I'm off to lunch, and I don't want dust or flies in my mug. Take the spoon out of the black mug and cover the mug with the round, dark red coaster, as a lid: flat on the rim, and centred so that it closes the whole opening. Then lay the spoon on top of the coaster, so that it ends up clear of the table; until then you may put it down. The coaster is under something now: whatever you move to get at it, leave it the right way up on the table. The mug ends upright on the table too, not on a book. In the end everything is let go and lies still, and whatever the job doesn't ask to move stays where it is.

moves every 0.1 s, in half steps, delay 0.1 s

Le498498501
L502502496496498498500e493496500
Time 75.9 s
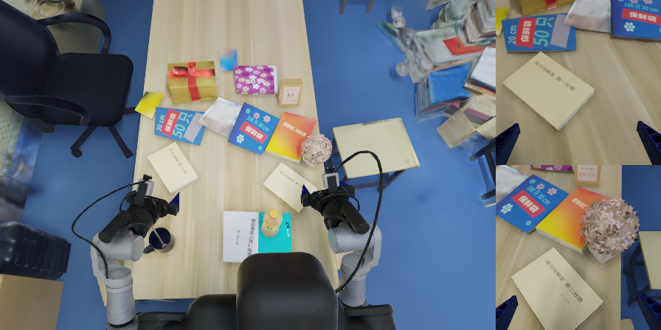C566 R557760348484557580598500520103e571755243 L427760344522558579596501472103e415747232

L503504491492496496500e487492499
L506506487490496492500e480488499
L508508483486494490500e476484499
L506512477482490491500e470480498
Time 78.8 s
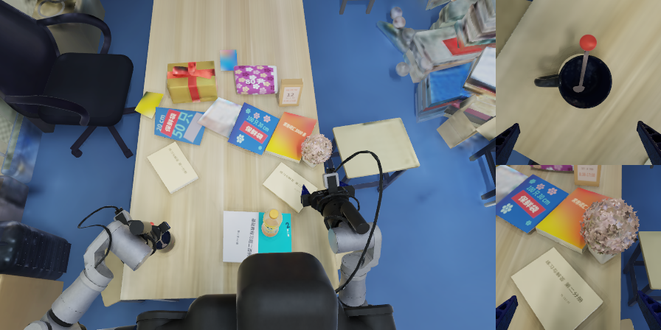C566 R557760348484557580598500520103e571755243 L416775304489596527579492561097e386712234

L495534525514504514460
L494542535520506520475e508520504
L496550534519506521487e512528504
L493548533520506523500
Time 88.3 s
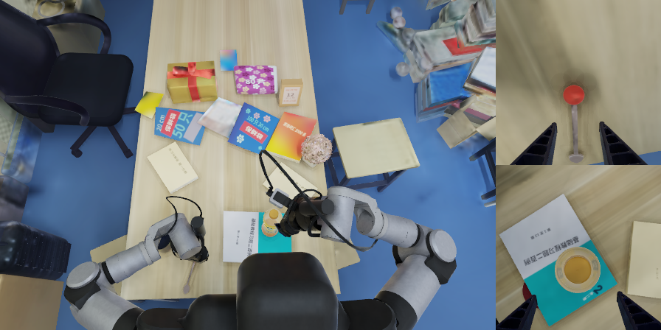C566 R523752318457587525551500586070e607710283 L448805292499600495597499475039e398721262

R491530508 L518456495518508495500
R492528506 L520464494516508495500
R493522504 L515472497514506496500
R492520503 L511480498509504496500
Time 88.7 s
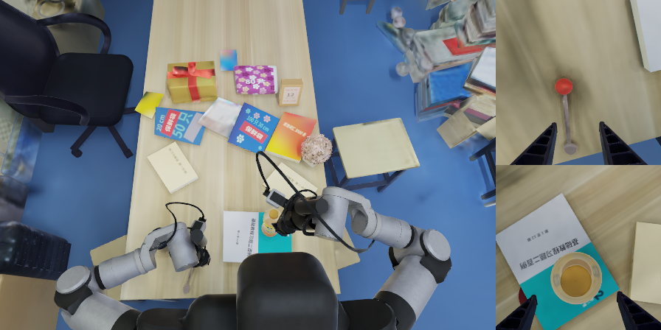C566 R521757320457587525551501586070e605713283 L452797291502600507596500471039e395718260

R493518504 L506486498
R493516504 L504490499504500499500
R495514503 L503492501
R496512501 L502494499503502501500
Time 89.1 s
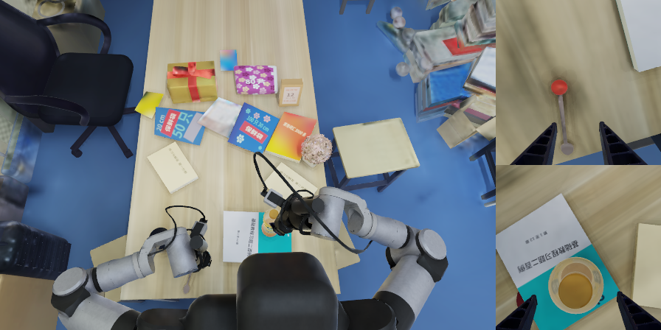C566 R519760321457587525551501586070e604715283 L453795291504599511595500470039e394717259

R496512501 L502494499
R495512503 L502494499503502498500
R495512503 L500494500
R498508501
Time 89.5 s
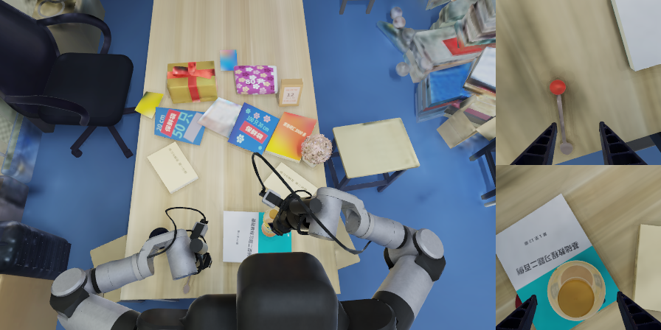C566 R518762321457587525551501586070e603716283 L454793290505599513595500468039e393716258

R499504498
hold
hold
R500502500500500500460
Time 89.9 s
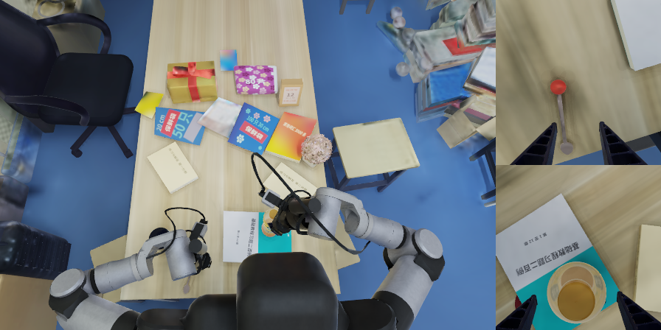C566 R518763321457587525551501586070e603717283 L454793290505599513595499468039e393716258

R500502500500500500460
R500500500500500500460
R500500500500500500462
R500500500500500500471
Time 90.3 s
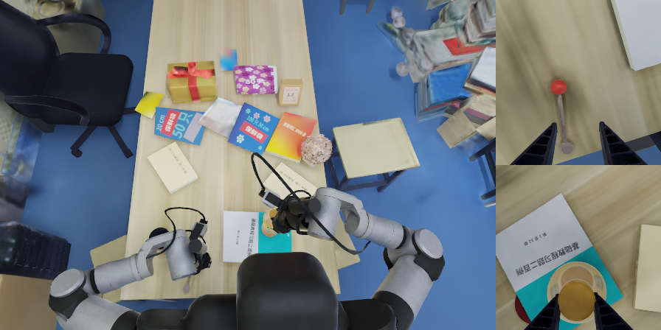C566 R518763321457587525551501586029e603717283 L454793291505599513595499468039e393716258

R500500500500500500472
R500500500500500500472
R504484499
R509466499
R537466505
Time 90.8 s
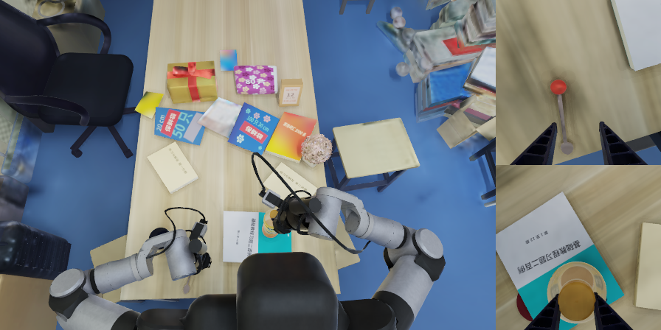C566 R519762320457587524551501586029e604716283 L454793291505599513595499468039e393716258

R561480505
R555494504
R552496502
R562498502
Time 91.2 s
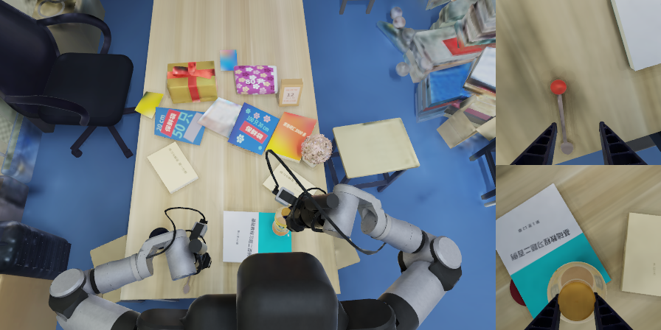C566 R529758321457587525551501586029e611711277 L454793291505599513595499468039e393716258

R557500503
R557500503
R566500502
R558500505e528490455
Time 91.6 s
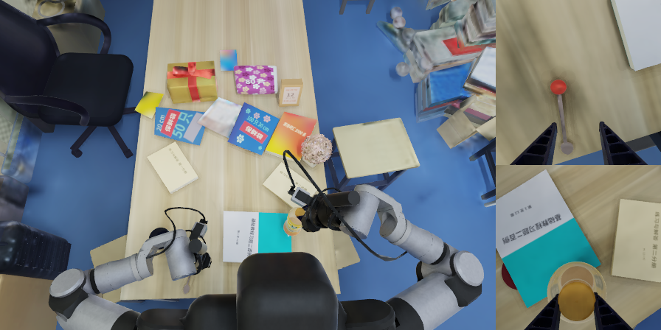C566 R541758321456587524550501587029e619708269 L454793291505599513595499468039e393716258

R555500504e522494457
R564500503
R560500504
R547510502
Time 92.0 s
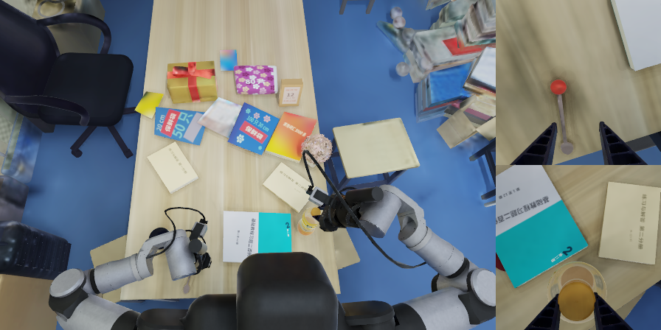C566 R553759321457587524550501586029e624705259 L454793291505599513595499468039e393716258

R540518502
R540520502
R526510502
R513512501
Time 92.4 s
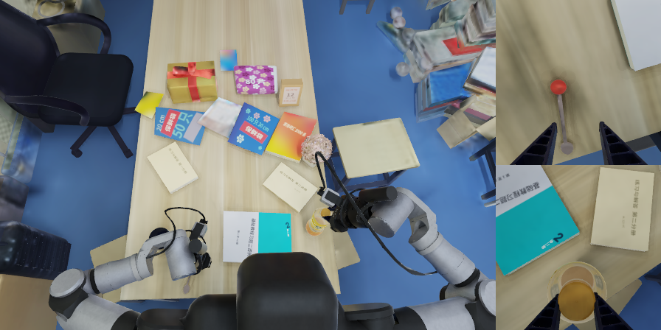C566 R561762321457587525551501586029e627703254 L454793291505599513595499468039e393716258

R504516502
R504518502
R501516502
R501512502
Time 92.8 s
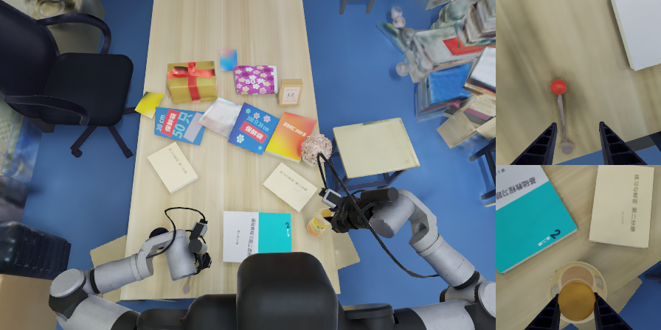C566 R562766322457587525551501586029e627704252 L454793291505599513595499468039e393716258

R500510500
R503510501
R501512502
R501510502
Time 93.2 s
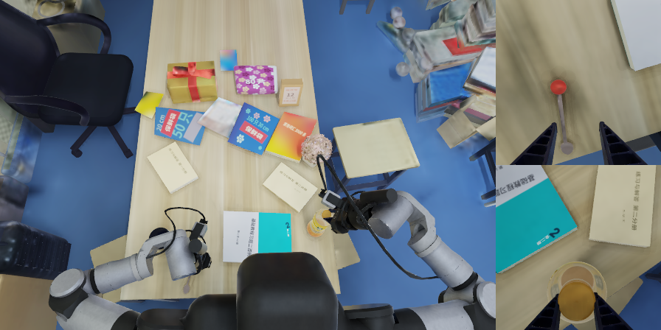C566 R562768322457587525551501586029e626705252 L454793291505599513595499468039e393716258

R500504500
hold
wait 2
R500502500500500500540
R500500500500500500540
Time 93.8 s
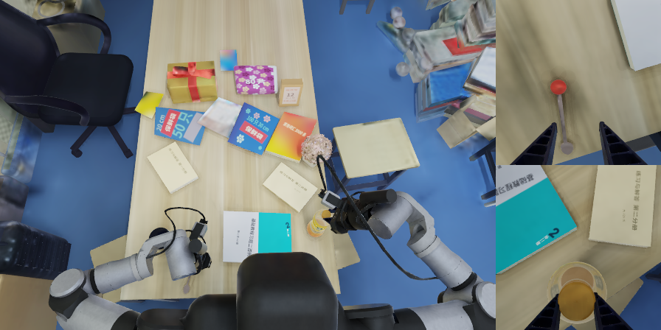C566 R562769322457587525551501586031e626706252 L454793291505599513595499468039e393716258

R500500500500500500540
R500500500500500500534
R500500500500500500519
R500500500500500500509
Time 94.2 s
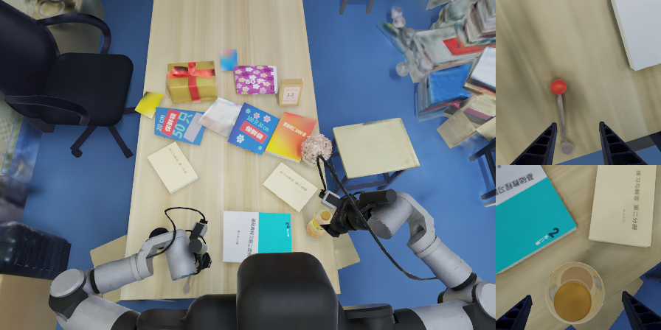C566 R562769322457587525551501586083e626706252 L454793291505599513595499468039e393716258

hold
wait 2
R512484492
R523466487
R511454469499502496500
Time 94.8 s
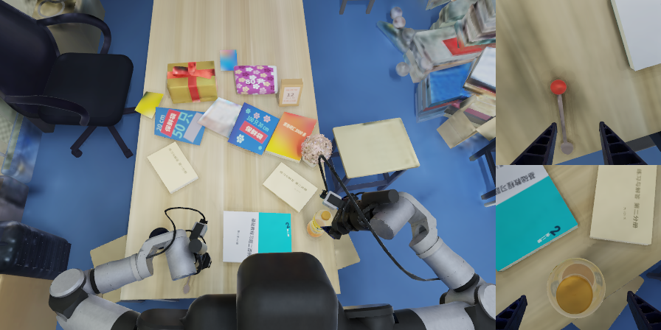C566 R563767320457587524551501586087e627704251 L454793291505599513595499468039e393716258

R490450449497506492500
R461470444494506492500
R446490454493506490500
R444498458494504492500
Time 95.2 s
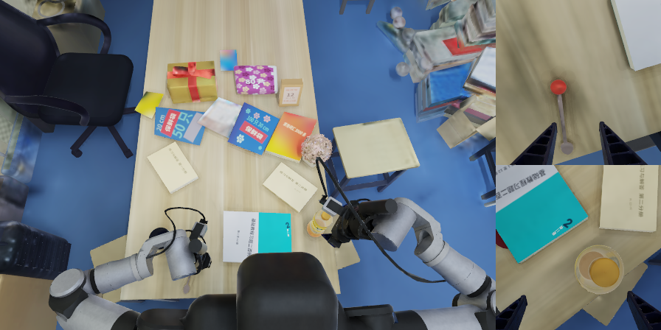C566 R560760311463590524556502583087e628698250 L454793291505599513595499468039e393716258

R443506461494504492500
R442514459493506490500e468548564
R443514461494504492500
R449528467496504493500
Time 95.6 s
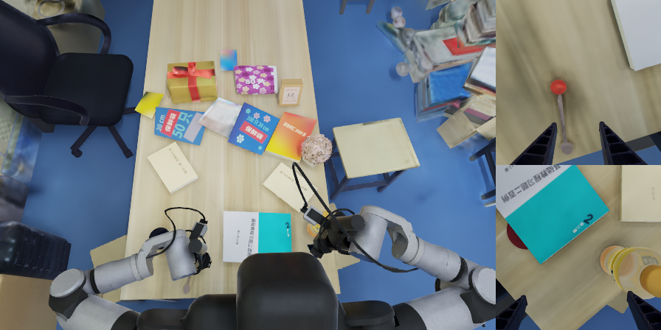C566 R549762303470593521561502579087e624704262 L454793291505599513595499468039e393716258

R457546471494506492500
R461548470494504492500
R473554477496502493500
R480564484495504496500e479526512
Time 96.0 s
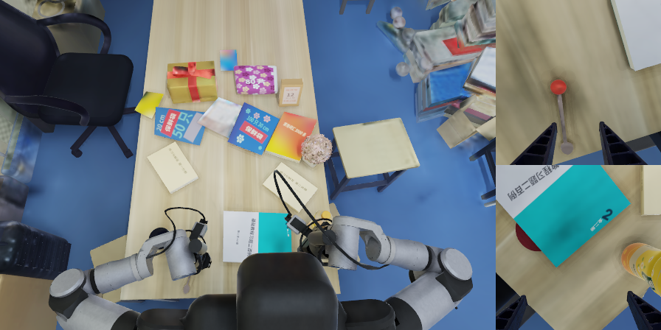C566 R541771298476595519565501576087e615714270 L454793291505599513595499468039e393716258

R487566484494506494500e484520508
R490566488496504493500
R488568489495502496500
R490564488495504496500
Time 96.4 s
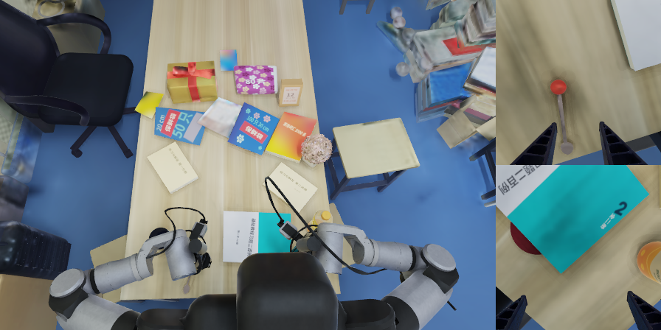C566 R538784296480596518567500574087e611720272 L454793291505599513595499468039e393716258

R494540492
R496532493496502498500
R495532496e492506506
R496532493498502497500e492506506
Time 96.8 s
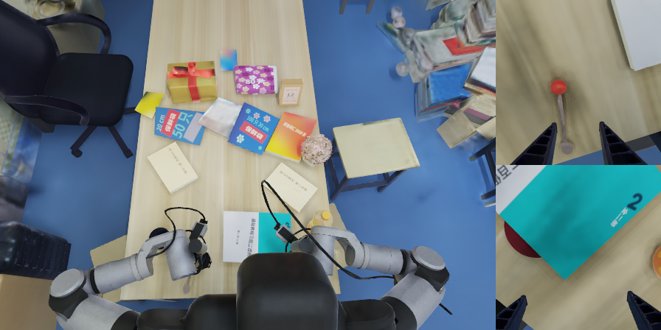C566 R537793294482597516569501573087e608725271 L454793291505599513595499468039e393716258

R498524497
R496520498
R497516499
R499514498499502498500
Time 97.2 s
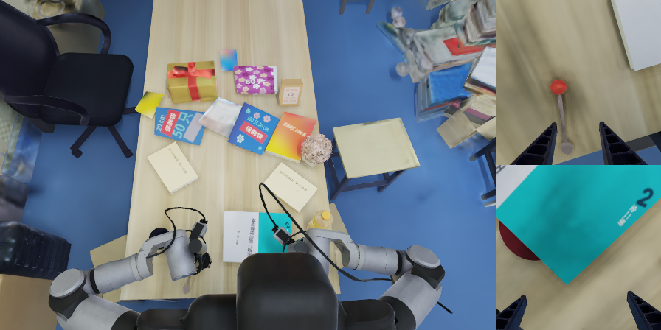C566 R536797294484597515569500572087e607726271 L454793291505599513595499468039e393716258

R497512499
R497512499
R499512498
R498512497
